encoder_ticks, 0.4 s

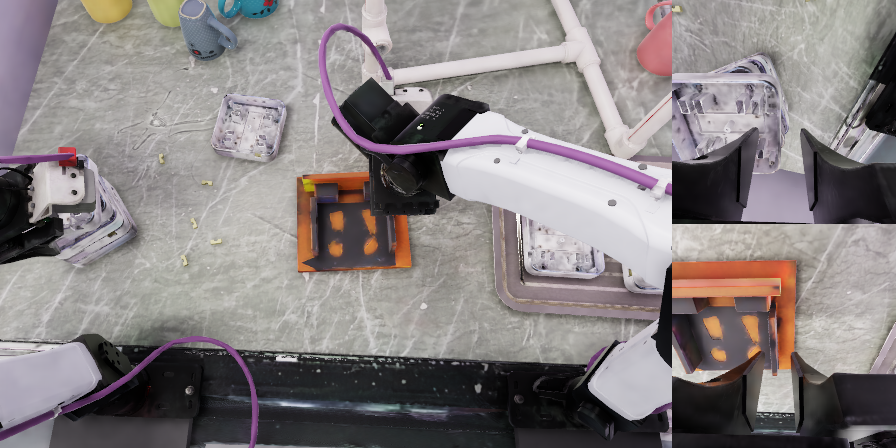R joints 48 103 73 -46 14 42, 253 -58 74, 34 0 -94, 5 -100 2, 30. L joints 33 79 60 -78 20 108, 188 390 125, 11 -35 -93, -96 -27 -1, 46. Camera -2 7 706, 34 3 -94, 3 -100 -2
2589,3216,2873,1520,2212,2530,30,2420,2944,2736,1156,2281,3274,46

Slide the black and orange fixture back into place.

2592,3215,2880,1533,2220,2540,30,2420,2944,2736,1156,2281,3274,46
